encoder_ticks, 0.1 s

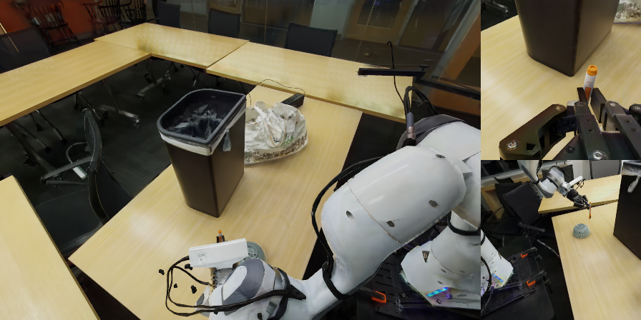R joints 25 38 4 -102 -71 108 -44, 645 121 163, 40 -79 -48, -89 -45 -1, 9. Camera 490 424 838, 20 -68 -70, -96 -27 -1
2337,2477,2096,889,1245,3280,1545,9

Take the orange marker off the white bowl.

2335,2575,2080,999,1207,3301,1513,0
